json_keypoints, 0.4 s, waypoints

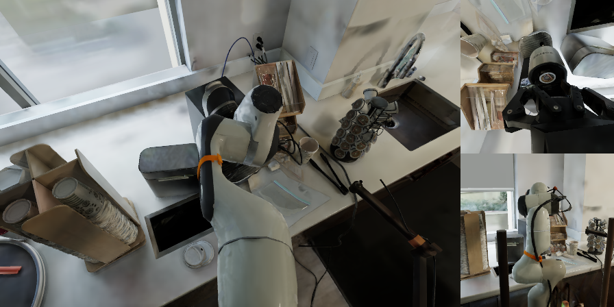R 644 -325 331, 47 -8 -88, 20 98 2, 62. Camera 197 -61 958, 51 -27 -82, -47 -89 0
{"arm": {"points": [587.2, -315.7, 436.4, 636.1, -365.6, 330.5, 652.2, -285.3, 331.8]}}

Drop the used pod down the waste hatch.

{"arm": {"points": [611.6, -317.5, 408.3, 661.0, -369.9, 304.0, 678.4, -290.0, 304.2]}}
